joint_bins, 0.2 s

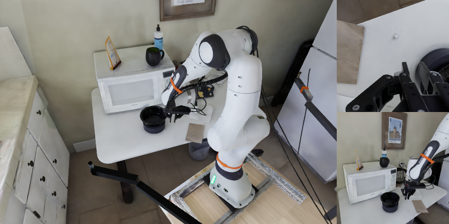R joints -15 13 11 -148 5 164 26, 453 -18 133, 5 7 -100, 58 81 9, 23. Camera -293 542 1059, 60 -42 -68, -58 -82 0

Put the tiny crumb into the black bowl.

137 136 120 129 119 132 137 65
